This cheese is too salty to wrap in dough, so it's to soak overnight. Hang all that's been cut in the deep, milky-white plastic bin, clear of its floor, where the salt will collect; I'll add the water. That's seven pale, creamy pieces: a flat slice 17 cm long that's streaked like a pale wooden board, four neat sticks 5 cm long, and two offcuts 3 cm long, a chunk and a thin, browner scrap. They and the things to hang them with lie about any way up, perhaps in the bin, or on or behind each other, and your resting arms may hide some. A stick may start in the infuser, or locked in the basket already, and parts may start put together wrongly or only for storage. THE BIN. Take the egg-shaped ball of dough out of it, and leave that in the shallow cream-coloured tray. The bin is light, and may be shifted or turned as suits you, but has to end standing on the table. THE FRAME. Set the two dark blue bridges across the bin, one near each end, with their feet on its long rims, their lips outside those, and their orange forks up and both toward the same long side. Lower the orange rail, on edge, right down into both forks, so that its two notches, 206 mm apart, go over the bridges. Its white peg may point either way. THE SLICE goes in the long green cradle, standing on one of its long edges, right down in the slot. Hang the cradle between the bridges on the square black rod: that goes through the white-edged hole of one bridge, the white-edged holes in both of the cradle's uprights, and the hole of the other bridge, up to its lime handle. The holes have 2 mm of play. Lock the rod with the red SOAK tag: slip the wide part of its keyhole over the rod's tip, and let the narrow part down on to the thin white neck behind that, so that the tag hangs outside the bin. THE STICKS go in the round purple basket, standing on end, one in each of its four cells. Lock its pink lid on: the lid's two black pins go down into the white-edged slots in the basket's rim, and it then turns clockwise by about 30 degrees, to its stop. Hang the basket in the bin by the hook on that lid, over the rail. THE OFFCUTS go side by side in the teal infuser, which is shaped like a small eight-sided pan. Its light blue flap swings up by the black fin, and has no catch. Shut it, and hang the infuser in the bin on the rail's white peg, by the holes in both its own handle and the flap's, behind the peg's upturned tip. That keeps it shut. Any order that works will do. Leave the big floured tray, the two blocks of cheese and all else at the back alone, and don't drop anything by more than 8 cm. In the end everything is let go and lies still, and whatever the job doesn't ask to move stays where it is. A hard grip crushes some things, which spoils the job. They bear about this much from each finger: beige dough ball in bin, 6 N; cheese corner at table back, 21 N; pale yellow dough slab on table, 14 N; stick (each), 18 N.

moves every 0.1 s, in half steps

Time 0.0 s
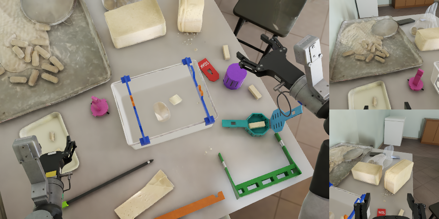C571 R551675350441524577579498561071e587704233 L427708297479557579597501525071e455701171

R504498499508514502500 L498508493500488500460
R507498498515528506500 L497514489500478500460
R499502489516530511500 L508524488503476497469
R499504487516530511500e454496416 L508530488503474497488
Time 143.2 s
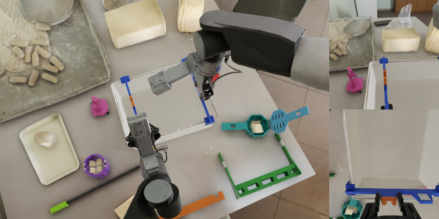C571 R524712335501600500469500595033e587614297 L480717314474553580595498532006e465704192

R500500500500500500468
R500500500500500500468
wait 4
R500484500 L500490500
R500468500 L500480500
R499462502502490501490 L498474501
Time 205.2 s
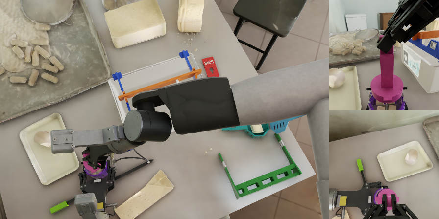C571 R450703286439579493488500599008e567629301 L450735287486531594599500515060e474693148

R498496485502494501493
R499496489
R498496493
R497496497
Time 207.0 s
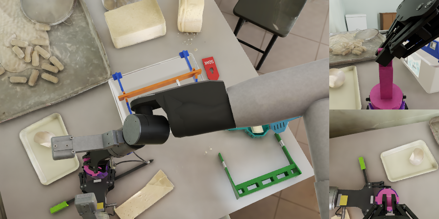C571 R449707284440580491484499599008e565630301 L450735287486531594599500515060e474693148

R501514502
R500508500
hold
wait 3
R499502502500514500493
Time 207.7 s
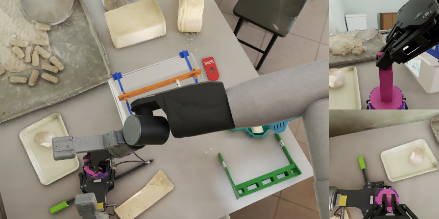C571 R449708284440580492486499599008e565631301 L450735287486531594599500515060e474693148

R499500502500528500493
R502500501500532500493
R502500501499532502493
R501500498499530502493
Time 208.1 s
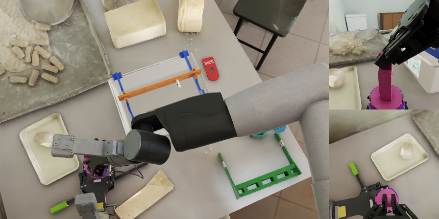C571 R449708285439579506509500600008e565636301 L450735287485531594599500515060e474693148

R501500498500530500493
R500500500500532500493
R500500500500532500493
R501500498500530500493
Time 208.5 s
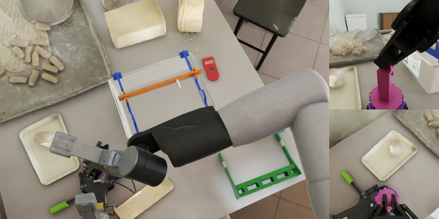C571 R450708285443579520533500595008e562640300 L450735287486531594599500515060e474693148

R499500498500530500493
R499500498500518500493
hold
hold
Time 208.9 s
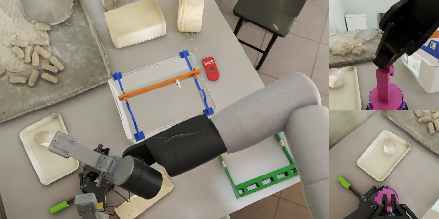C571 R450708285445579526542499591008e559642299 L450735287486531594599500515060e474693148

hold
L500498500500500500514
L500498500500500500512
L500500500500500500509
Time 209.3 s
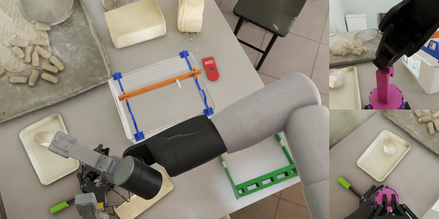C571 R450708285445579526542499591008e559642299 L450735287486531594599500515069e474693148

hold
hold
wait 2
L503492474
L507484448
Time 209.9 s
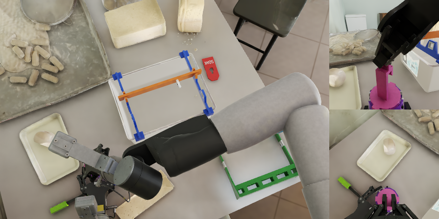C571 R450708285445579526542499591008e559642299 L451734285486531594599500515070e474692147

L507478433
L507480433
R500470500 L503488459
R502440501 L500496485
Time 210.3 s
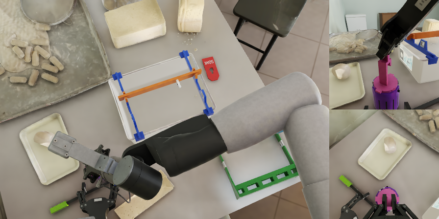C571 R450706284446580525542500591008e559640299 L452731274486531594599500515070e475684137

R496440505 L498496499
R506440514503492503493
R521436514502486501493
R522428523503488503493
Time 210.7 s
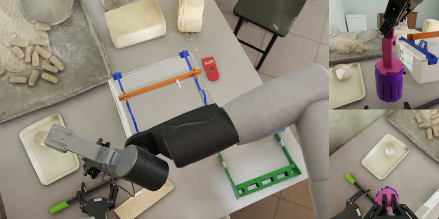C571 R453695285444580521536500593008e564634300 L452730274486531594599500515070e475684137

R530432525503484503493
R540438526503480503493
R544436534503478503493
R528458525501488502493
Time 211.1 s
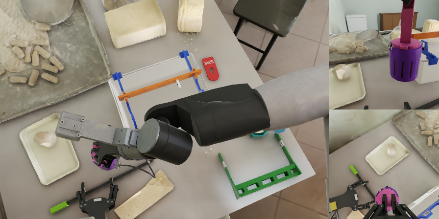C571 R459685288442580513522500598008e575629301 L452730274486531594599500515070e475684137

R533464528503486503493
R549466525502472501493
R545466532502480501493
R548474537501480502493
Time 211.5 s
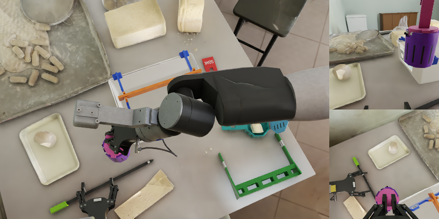C571 R468679292440580503505500600008e588627299 L452730274486531594599500515070e475684137

R557478533501470502493e568474480
R548486535502482501493e553468482
R548488537504484501493
R557490533502476501493
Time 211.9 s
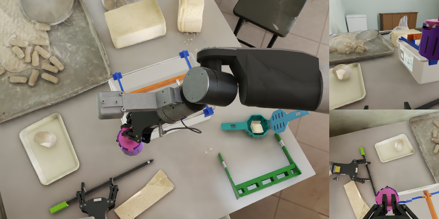C571 R477677296439579493488500599008e597624297 L452730274486531594599500515070e475684137

R561492541502480501493
R555492547502482501493
R556496552502480501493
R555496555502482501493
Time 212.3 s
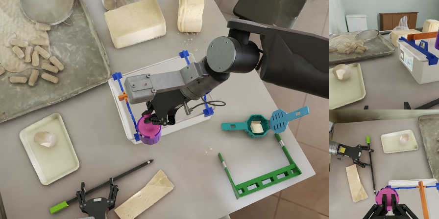C571 R490676304442579481469500595008e604621293 L452730274486531594599500515070e475684137

R531498567502490501493
R506500579
R495502569502498501493
R494528550
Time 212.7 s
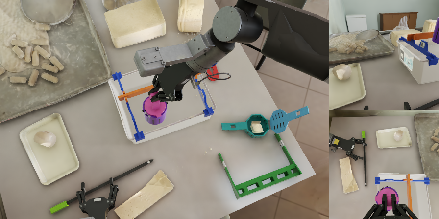C571 R492676316442579480466499594008e602620294 L452730274486531594599500515070e475684137

R492554541
R496552528
R498552514
R496550505
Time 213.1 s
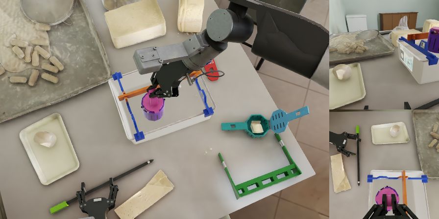C571 R490687322442579480466499594008e598624296 L452730274486531594599500515070e475684137

R499552502
R499542502
R501526502
R500518508
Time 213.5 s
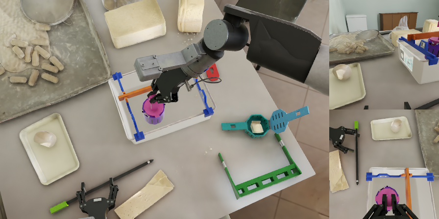C571 R490694322442579479466499594008e597627297 L452730274486531594599500515070e475684137

R496514513
R496516513
R497514510
R497512510
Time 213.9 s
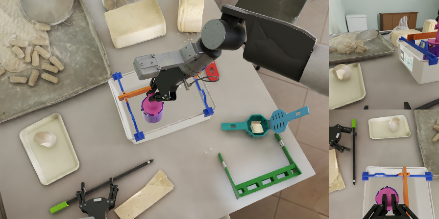C571 R489697324442579480466499594008e596628298 L452730274486531594599500515070e475684137

R497512510
R497512510
R500510508
R501504504
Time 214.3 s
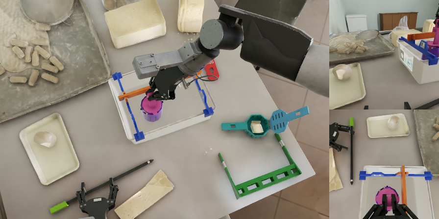C571 R489699325442579480466499594008e594629298 L452730274486531594599500515070e475684137

hold
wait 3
R494500519
R488500536501500498493
R490502528
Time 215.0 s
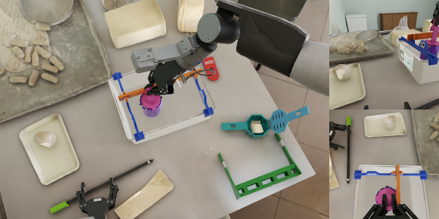C571 R488699329443579480466499594008e591629299 L452730274486531594599500515070e475684137

R491504522
R491504524
R490504526
R493510517
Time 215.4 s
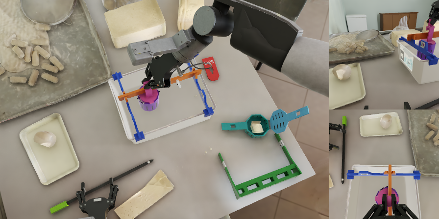C571 R486699333443580480466499594008e587629300 L452730274486531594599500515070e475684137

R498514508
R501514502
R499514502
R499514502
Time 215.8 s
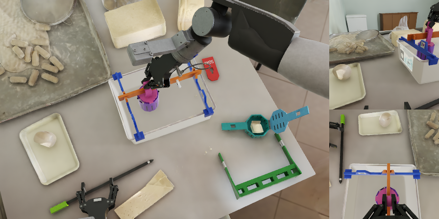C571 R486702334443580480466499594008e586631300 L452730274486531594599500515070e475684137

R500516500
R501514502
R499508502
hold
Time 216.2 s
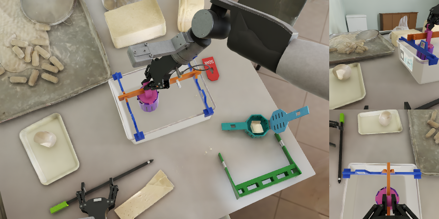C571 R486704334443580480465499594008e585631300 L452730274486531594599500515070e475684137

hold
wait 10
R502502501499500498517
R502502501499500498517
R502502499500500500513
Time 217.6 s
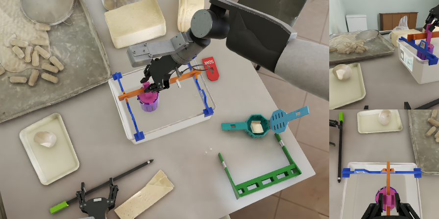C571 R486705335444580480466500594022e585632300 L452730274486531594599500515070e475684137

hold
hold
hold
hold
R513474506
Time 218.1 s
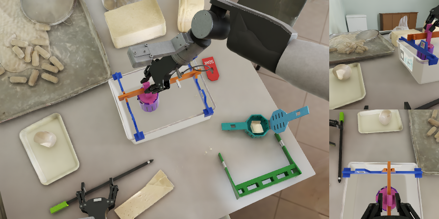C571 R486705334443580480466500594023e585632300 L452730274486531594599500515070e475684137

R528454512
R527426516
R518412511
R505438506
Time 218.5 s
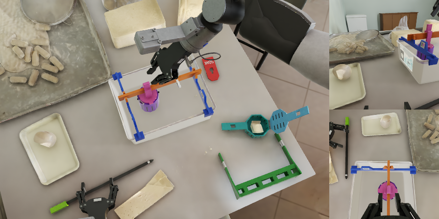C571 R491693336444580479465500594023e589626299 L452730274486531594599500515070e475684137

R499476504
hold
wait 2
R497502497e498502501
R489504488498498501500e498508501
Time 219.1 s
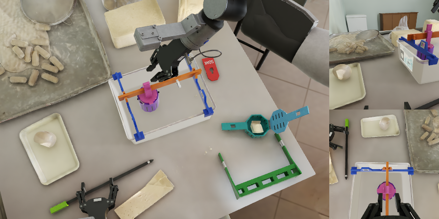C571 R490690336443580479465500594023e589626299 L452730274486531594599500515070e475684137

R478508475496496505500e495516503
R465514463496494507500e493526502
R454516449493494508500e493536504
R447516439490494512500e491546504
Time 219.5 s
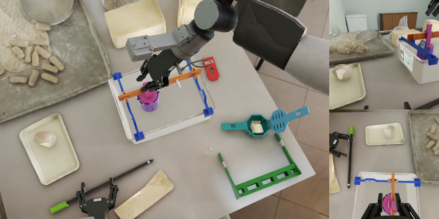C571 R483692328440576475462501593023e588631300 L452730274486531594599500515070e475684137

R439514430489492516500e491554502
R436510425489492518500e490562499
R434504418488494519500e491570495
R436496419488496521500e495576490
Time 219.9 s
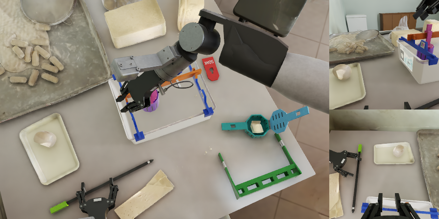C571 R470693314432566468459502591023e587643299 L452730274486531594599500515070e475684137

R440488420485498525500e496580484
R443478429484502527500e498584479
R451470440483506529500e502588471
R459460453483512529500e504590464
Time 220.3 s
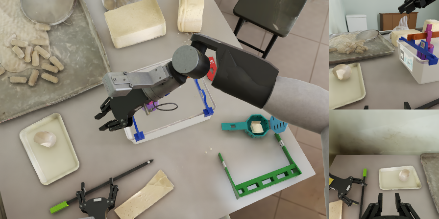C571 R459687302420548465461503592023e587659294 L452730274486531594599500515070e475684137

R472458469485516529500e509592455
R485452487485520529500e511590447
R501456511483526529500e515588440
R518460532484532527500e518584430
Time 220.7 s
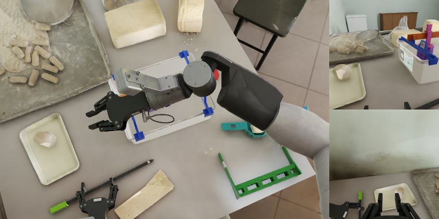C571 R457677303407528476476505597023e589676284 L452730274486531594599500515070e475684137

R536470550485536523500e522578423
R554478564486540519500e524572417
R575490578487544515500e528564410
R594504585488548511500e532556405
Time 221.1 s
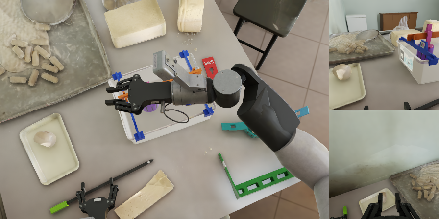C571 R469672317401515503504511599023e594690268 L452730274486531594599500515070e475684137

R614520589490552507500e533546401
R629532585489552503500e533538399
R646542580490552497500e533528401
R656546572492552493500e532518403
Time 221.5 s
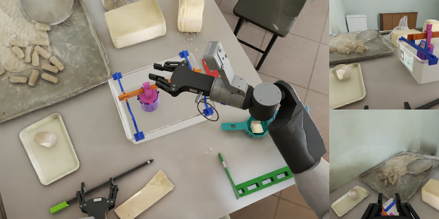C571 R496678335409515538540516590023e600697249 L452730274486531594599500515070e475684137

R663550562493550490500e532510405
R665552548494548486500e531504409
R665548535494546484500e529498415
R660544521497542482500e527492420
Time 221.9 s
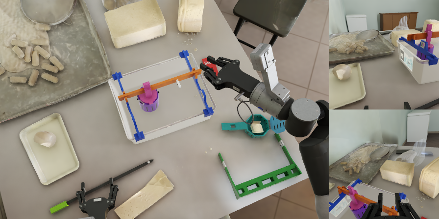C571 R529687345428525565569513571023e606697232 L452730274486531594599500515070e475684137

R651538512497538482500e525488428
R638532505497534482500e521486435
R623524498497528482500e518486445
R604516495499524483500e515486454
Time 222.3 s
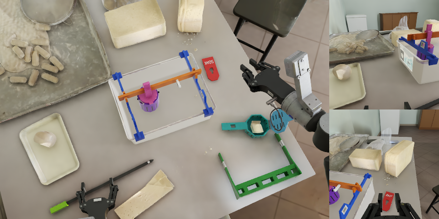C571 R555692346448534578584505554023e610695221 L452730274486531594599500515070e475684137

R583510493498520485500e512486464
R559508492498514491500e510490474
R537504496500508494500e505494483
R515504498e502498492
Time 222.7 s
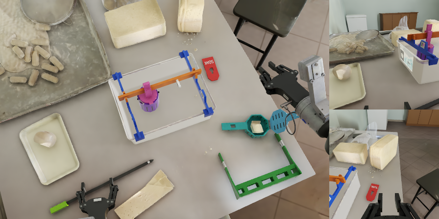C571 R565693345457537582588500547023e612693216 L452730274486531594599500515070e475684137

R504500499
hold
hold
hold
R529500508497492497477
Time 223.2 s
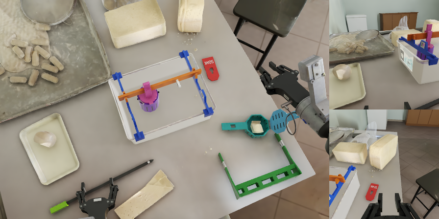C571 R566693345455538581588500548018e613692216 L452730274486531594599500515070e475684137

R557498519493484496477
R578496527492486491487
R576504510492486491500
R574514490492484491500
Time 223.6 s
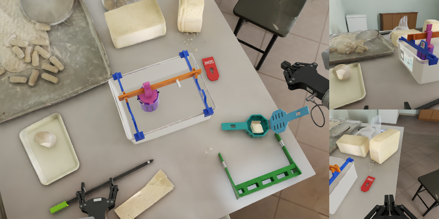C571 R578693346447544573581500559000e623685221 L452730274486531594599500515070e475684137

R571520485492486491500
R559526469492488491500
R549532454493488494500
R544538450493490494500
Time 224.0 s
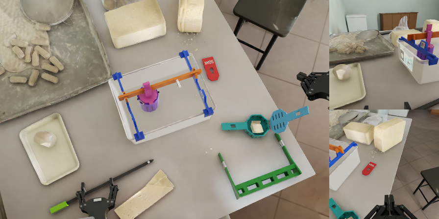C571 R587697341443549566575499566000e628679218 L452730274486531594599500515070e475684137

R540538447493492494500
R533536443495492496500
R530536446495494496500
R523526465
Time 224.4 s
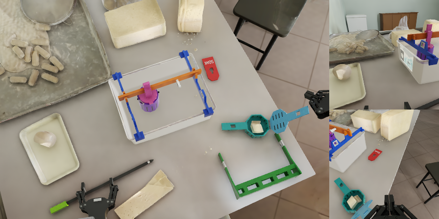C571 R594704329440553560571499571000e629675209 L452730274486531594599500515070e475684137

R519518472496498499500
R517516471496496499500
R516518473
R512516479499498498500
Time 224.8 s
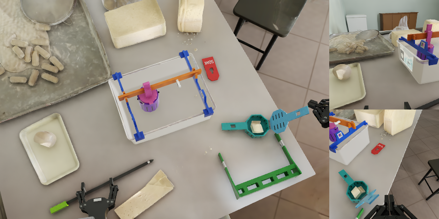C571 R596707324439555558569500572000e629673206 L452730274486531594599500515070e475684137

R511512482
R510510486498498499500
R508510486
R508508488501498498500
